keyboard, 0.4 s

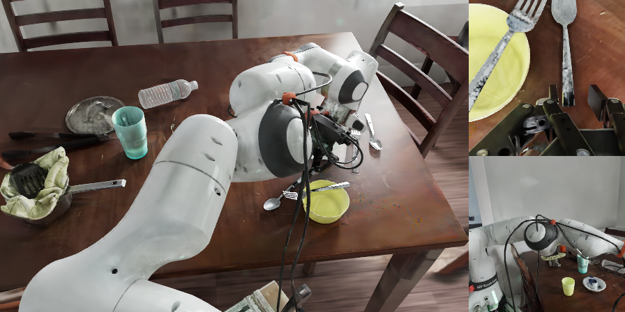R 190 845 724, -40 83 -40, -71 0 71, 39. Camera 876, 0 73 68, 100 -1 0

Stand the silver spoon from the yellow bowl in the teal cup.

> a3 f8 s4
